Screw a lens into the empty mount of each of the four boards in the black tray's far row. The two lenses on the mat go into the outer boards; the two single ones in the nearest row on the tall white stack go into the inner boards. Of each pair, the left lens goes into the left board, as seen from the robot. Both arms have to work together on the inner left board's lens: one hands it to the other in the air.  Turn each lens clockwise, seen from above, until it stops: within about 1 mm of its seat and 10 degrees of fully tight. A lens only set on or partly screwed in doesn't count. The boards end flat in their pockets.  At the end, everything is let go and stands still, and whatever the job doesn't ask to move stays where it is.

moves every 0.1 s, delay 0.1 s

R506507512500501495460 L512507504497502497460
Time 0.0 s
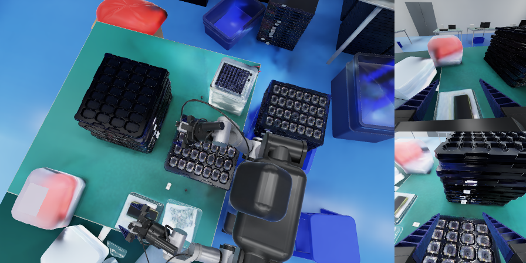C574 R462792336419557515518500598104e564790312 L405792237413525542544500590103e526791188

R512515524500503490460 L525515509493503494460
R513517531500504488460e497491537 L530517511492504493460
R513517528499504488460e499488542 L530516512493505492460e503497479
R514517529501503487468 L530516510492505492470e499496473
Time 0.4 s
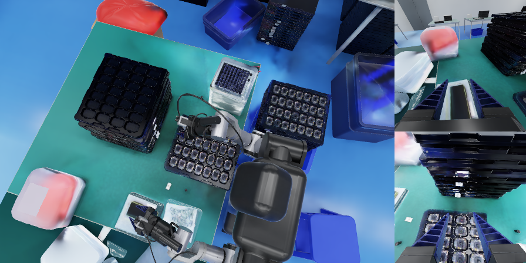C574 R467798345428568517522498598051e562788320 L415798241418537543548504588048e529791188

R513517528500503487483 L531517511491506493487
R513517530500504488495 L530516512493505493500
R514517529500504488500e500486528 L530516510493505493500e498496485
R514517529500504488500e501484530 L530516511493506493500e495495481
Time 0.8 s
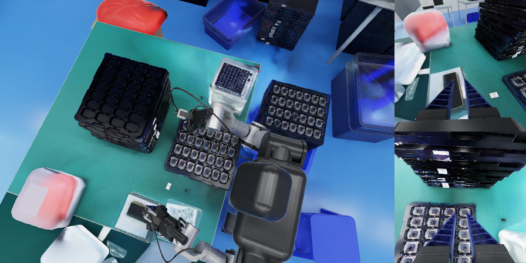C574 R472805357443580521526494596027e560783331 L427805245426551544554508584027e529790182

R514518529501504488500 L530517510493507493500
R514518527501504488500 L530516511494506493500
R514518528501503487500 L530517511493506493500
R514517528501504487500e495483522 L530516511494507493500e494497493
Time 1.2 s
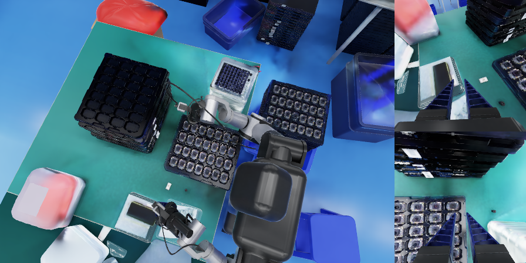C574 R478813369459588524530488595027e559778340 L440813249436563544563510577027e528789178

R514517528501504488500e496481522 L530515512495507493500e492497492
R514518528501504488500 L530516511494507493500
R514518527501504488500 L530516512495508493500
R514517528501504488500 L530516511495508493500
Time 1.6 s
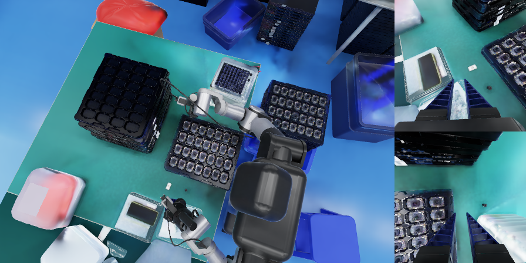C574 R484820381477593527533481593027e556771347 L453820253448573544571509570027e527788177

R515517529501504488500e487482513 L530516510495507492500
R514517528502504488500e486482512 L530516512496507492500
R514515525502504489500 L526515510496507494500e492499500
R509510516501503493500 L518510507497505496500e491498497
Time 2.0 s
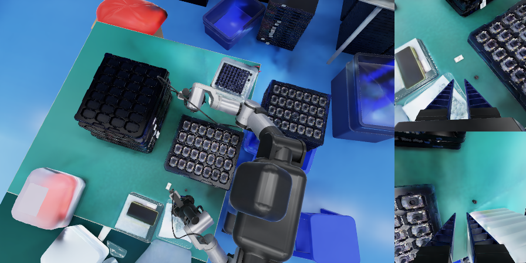C574 R490827392495595530534474590027e550765351 L465826257461581544579505562027e526789178

R507507514501502494500 L514508504497504496500
R507507514501502494500 L515509504498504496500
R507507513501502495500 L513508504499504497500
R505506510501501496500 L511507504499503497500
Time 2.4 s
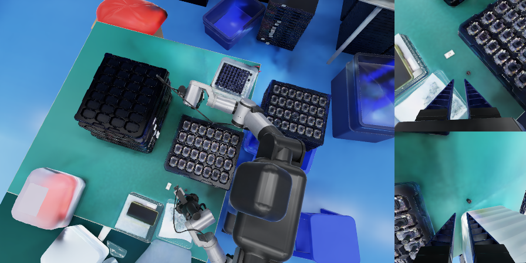C574 R493830398504595531535470589027e545762351 L471830259468584543582503557027e524788178

R504504508501501496500e492491503 L509505503499502498500
R503503506500501497500e494491504 L507503503499502498500
R503502506501501498500 L505503502e493498498
R503503505501501498500 L504503502499501499500e493498497
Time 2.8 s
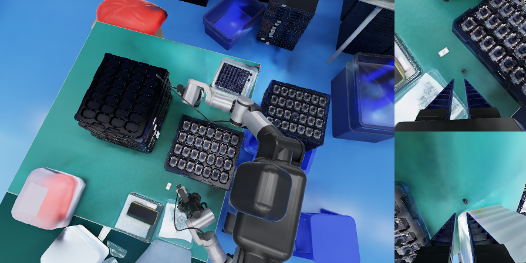C574 R495832401509595531534468588027e542760352 L474832260471586543584501554027e524789178

R503503505 L504503501
R502503504500500498500 L505503501499501499500
R502502504500501497500 L504503501499501499500
R500501502 L503502501
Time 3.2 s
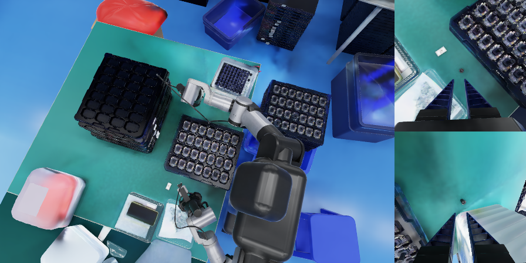C574 R496833403512594532535466588027e540759352 L476833261473586542585500553027e522788178

hold
hold
hold
R500511506500497500500 L498512506
R501521512500494500500 L496523513
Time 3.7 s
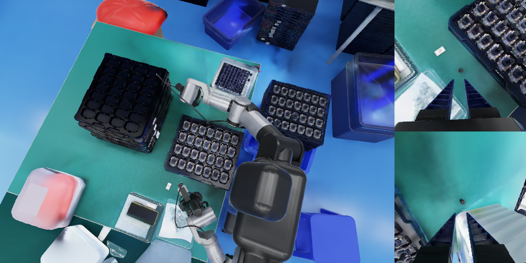C574 R496834404512594532534466588027e538758351 L476834262473587542585500553027e522788179

R504521511500496500500 L496522512
R503516509500498500500 L496516509
R501511506 L496511506e493498501
R501508503 L498507504e492498498
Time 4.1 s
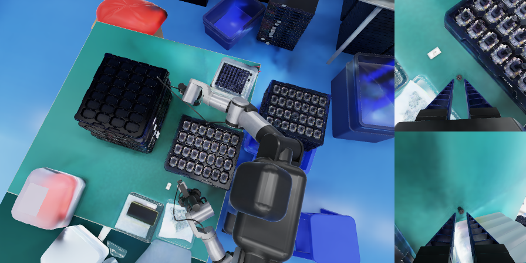C574 R496842408510594533529466589027e536758350 L475841266474587542585500553027e522789182

R501505501 L498505501
R501503500 L499503501
hold
hold
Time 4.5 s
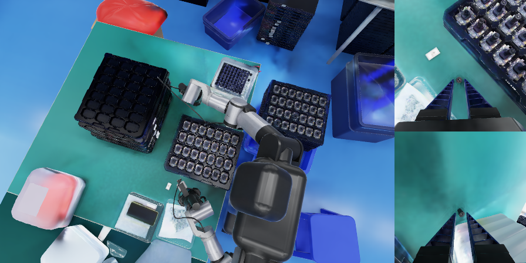C574 R497844409510594532529466589027e535757349 L474843267473587542585500553027e520789182

R500500501500499500494 L499500501501500500494
R500500500500499500494 L499500501501500500494
R500500500500500500487 L500500499500500500487
R501500501500501500488 L500500499500500500488
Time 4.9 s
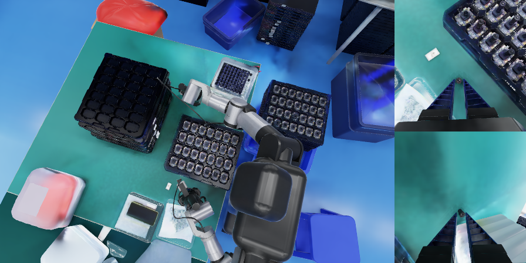C574 R496844409510594533528466590020e535757349 L474843267474586543585500553019e520789181

R501500500500500500490 L500500499500500500490
R500500499500500500491 L500500500500500500492
R500500500500500500495 L500500500500500500495
R500500500500500500495 L500500500500500500495
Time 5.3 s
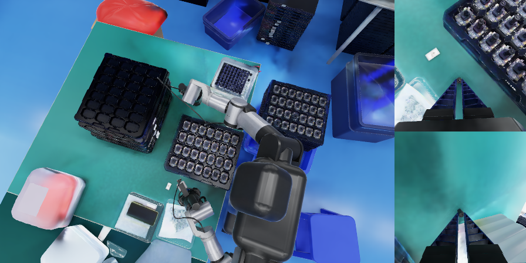C574 R497843409510594533529466589015e535757350 L474843267474586543585500553013e520788181

R500493500500500500495 L500493500500500500504
R500486500500500500504 L500486500
R496478493 L495477509
R492474484 L492471516e476496515
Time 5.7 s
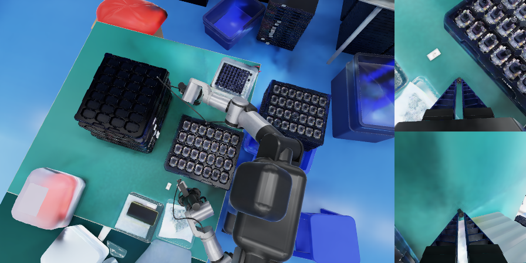C574 R497840408511594532529466589015e537757351 L474840267474587542585500553013e518788183

R487478477500497501500 L488475526501502500500e471494521
R486483474500495501500 L486484530500503501500
R486490470500493500500 L485492532500503500500
R485495468500491500500 L485496532500503500500
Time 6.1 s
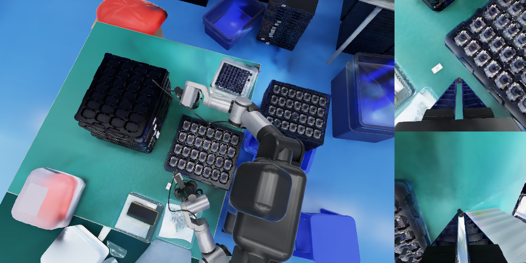C574 R492831398509594533525466591015e540760351 L470831277475587543586500551013e509786191

R485499467500490500500 L484499532500503500500e473487523
R485500468500491500500 L485500533500503500500e472484522
R485501468500491500500 L483501531499503501500
R486500468500491500500 L486501533500504500500
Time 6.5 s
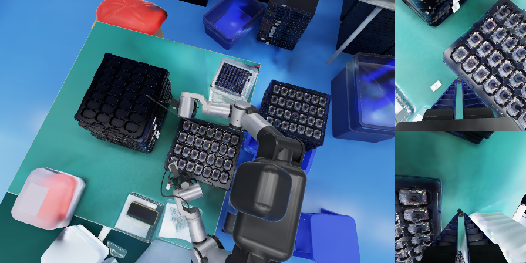C574 R486831385505594533513467593015e541763348 L463831291477587544588500547013e500781202

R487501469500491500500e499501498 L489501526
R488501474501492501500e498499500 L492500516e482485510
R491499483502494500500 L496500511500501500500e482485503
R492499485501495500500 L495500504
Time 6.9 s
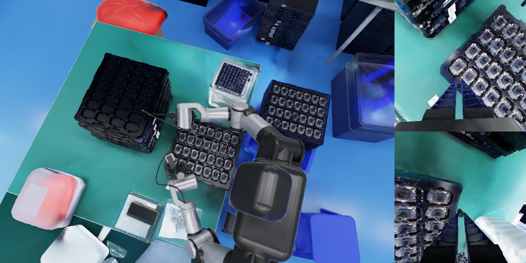C574 R481831373501594534502466594015e540764347 L460831300479587545590499544013e494776209

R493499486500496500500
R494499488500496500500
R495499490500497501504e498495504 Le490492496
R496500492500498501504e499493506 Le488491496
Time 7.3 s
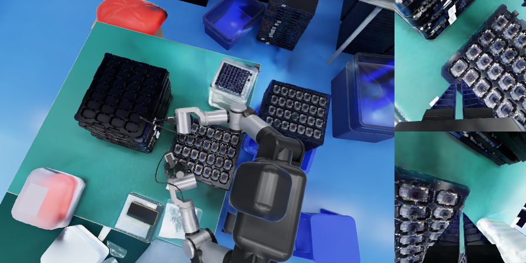C574 R478831367499594533497467594009e538765346 L459831301479587545590499544013e492775209

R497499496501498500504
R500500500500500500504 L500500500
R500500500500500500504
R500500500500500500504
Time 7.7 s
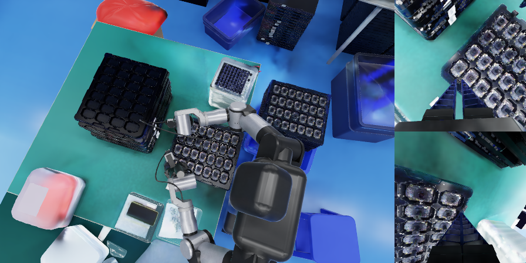C574 R478831366498594534495466594001e538763347 L459831301479587545590500543013e490773209

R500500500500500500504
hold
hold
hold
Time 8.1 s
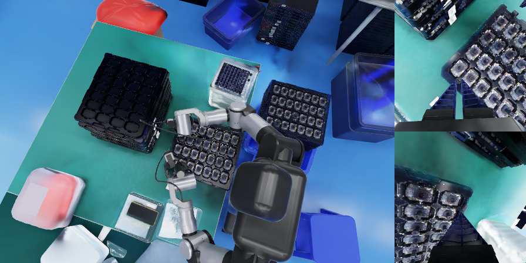C574 R478832366498594534495466594000e539763347 L459831301479587545590500543013e489772209

hold
R500499502503505507526
R501499503505510513526
R503500503505510515517
R502499503505509515500
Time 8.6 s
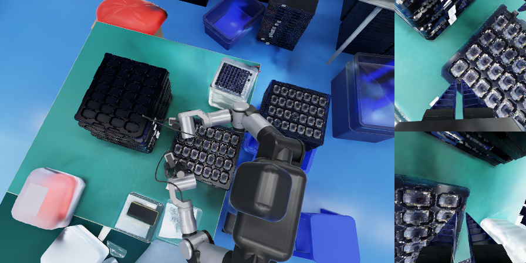C574 R478831367490592539509462592024e544766348 L459831301479587545590500543013e489772209

R503499503505510515500e524504506
R502499502504510516500e523504506
R503500502504508516500
R504500502503508516500
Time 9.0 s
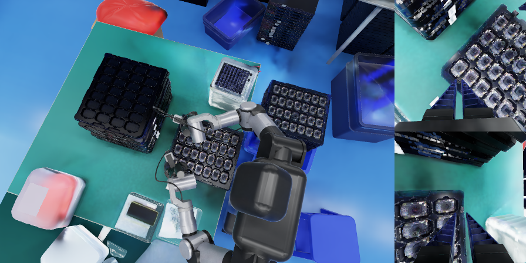C574 R478831368476584548533460586026e554769349 L459831301479587545590500543013e489772209

R504499502502509516500
R503499503502509516500
R502500501502508517500
R503500501501508517500
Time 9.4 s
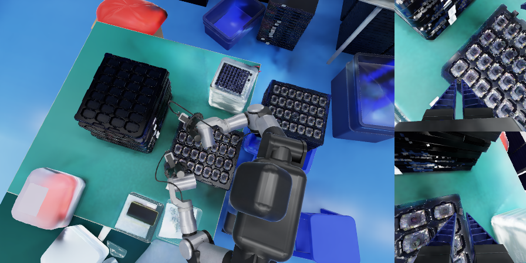C574 R479830370463574556553467578026e564773347 L459831301479587545590500543013e489772209

R504500501500507517500
R503499502500507518500
R504500502500507518500
R504501502500506517500
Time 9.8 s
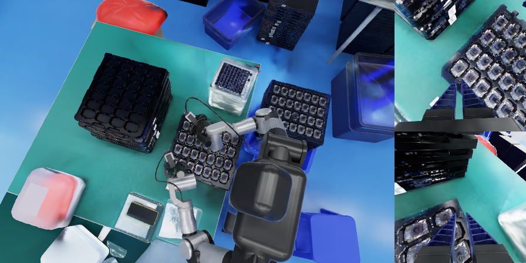C574 R480830371451562562568483571026e575776343 L459831301479587545590500543013e489772209

R504501502499505515500
R504501502499505514500
R503501502500503508500e511505488
R502502500
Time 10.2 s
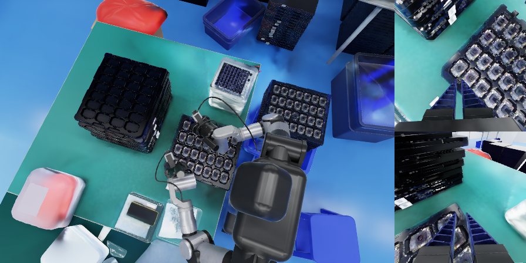C574 R481830372443550565575499566026e582779338 L459831301479587545590500543013e489772209

hold
hold
hold
R499508501500499500494
R499515501500497500494
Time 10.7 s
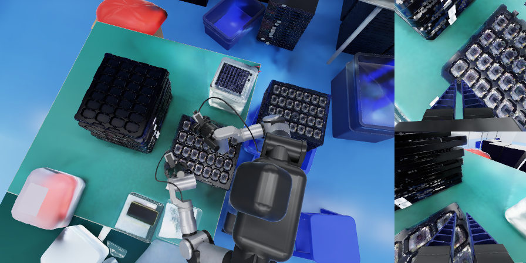C574 R481830372443550565575500566025e583779336 L459831301479587545590499543013e489772209

R501514500
R502512500
R501511500
R500510499500499500500
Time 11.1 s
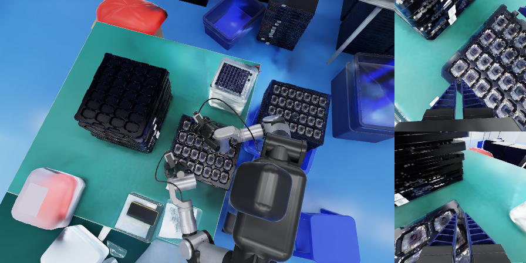C574 R481835372442550564574500567021e584779336 L459831301479587545590499543013e489772209

R500507499
R500507499
R500507499
R500507499500499500500
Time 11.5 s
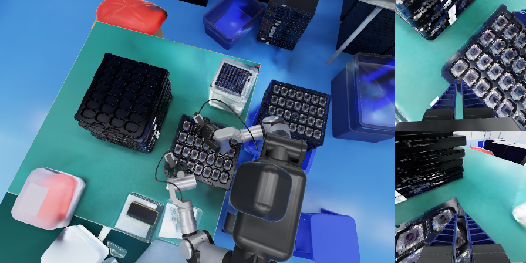C574 R481838372441550564573500568021e583780335 L459831301479587545590499543013e489772209

R500505499
R501505499
R501503499499500499494
R501502499499500499494
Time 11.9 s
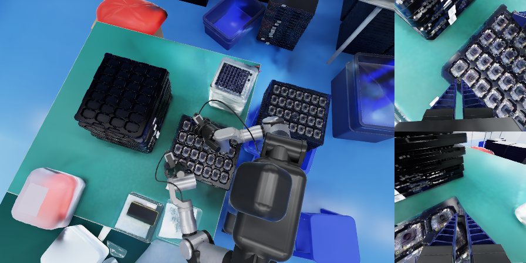C574 R481840372441550563573500568019e583780335 L459831301479587545590499543013e489772209

R499499500500500500490
R499499500500500500491
R500500500500500500492
R500500500500500500495
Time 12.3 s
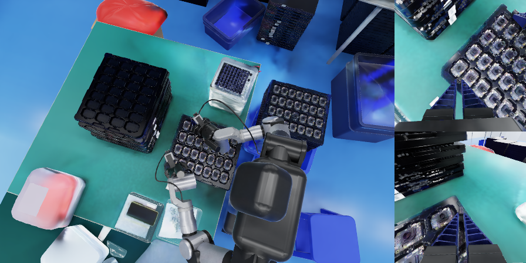C574 R481840372441550563573500568013e583780335 L459831301479587545590499543013e489772209

R500500500500499500495
R500500500500499500504
hold
hold
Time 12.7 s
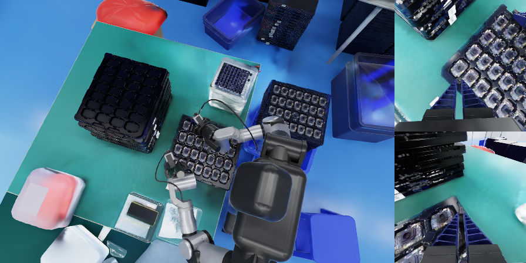C574 R481840372441550563573500569013e583780335 L459831301479587545590499543013e489772209

hold
R500493499 L501500501
R500486500
R499475501
R500468502
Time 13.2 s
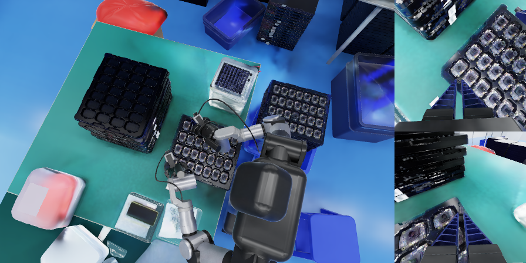C574 R481837371441551562572500569013e583779337 L459831301479587545590499544013e489772208

R489479492498501493500 Le492493498
R480494481496501485500 Le491492497
R470495474495500484500
R473498476494500483500
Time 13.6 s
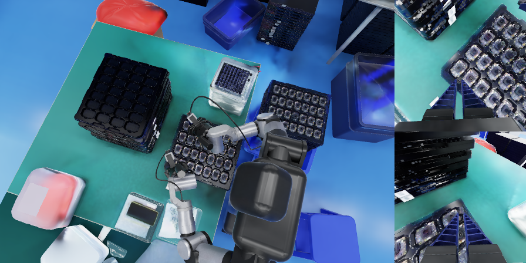C574 R477831366450562561572491568013e573779339 L459831301479587545590500543013e488771208

R473497477494500483500
R474498478495500483500
R476498480495500484500 Le492493497
R479499481495500485500 Le492492497
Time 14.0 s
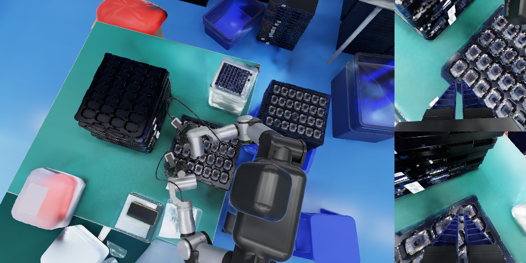C574 R467831356469578554568479570013e549778335 L459831301479587545590499544013e487770208

R487499491503482480500e468487494
R496498499511462475500
R502500503513457473500
R500499502513457473500
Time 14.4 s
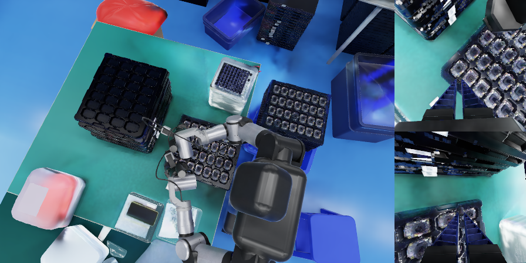C574 R463831352477583550527456586013e536772335 L459831301479587545590500543013e486769208

R499498502514457474500
R499499501513456474500
R499499501513456474500 Le494494498
R498498502513456474500 Le494493498
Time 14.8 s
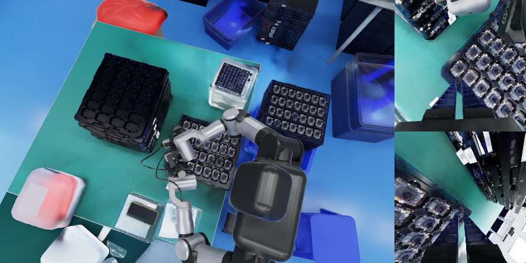C574 R463831352477583550451445568013e534766340 L459831301479587545590499544013e485769208

R506499508503477479500
R513499516495499483500
R514497521493505484500
R513497519493505485500
